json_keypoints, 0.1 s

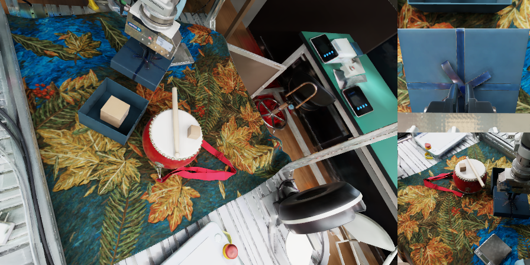R 328 -56 127, -1 0 -100, -71 -70 1, 9. Camera 772 -317 668, -24 50 -83, 38 84 40
{"arm": {"points": [329.1, -55.8, 246.7, 338.5, -45.8, 126.6, 317.9, -66.2, 126.8]}}

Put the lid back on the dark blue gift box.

{"arm": {"points": [329.8, -55.6, 248.2, 336.3, -48.9, 128.1, 322.1, -63.0, 128.2]}}
